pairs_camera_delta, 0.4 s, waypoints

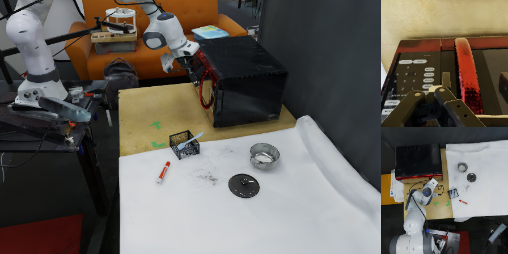R 23 -219 1394, 37 67 64, -19 -62 76, 56. Camera 899, 0 -79 -62

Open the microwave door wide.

position x=+22 y=+9 z=+13 rotation rx=-0.9 ry=-0.9 rz=-0.7 grip=+1
